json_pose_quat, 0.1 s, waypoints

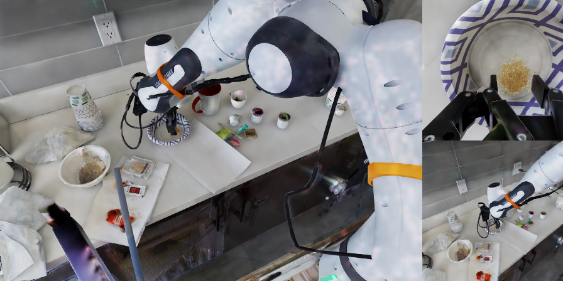R 624 247 29, 0 -1 -100, 94 -33 0, 46. Camera -22 374 747, 58 -25 -78, -39 -92 0
{"arm": {"position": [0.624, 0.247, 0.029], "rotation": [0.003, 0.816, 0.579, -0.003], "gripper": 0.046}}

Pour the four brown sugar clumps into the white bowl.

{"arm": {"position": [0.627, 0.247, 0.024], "rotation": [-0.001, 0.811, 0.585, 0.005]}}
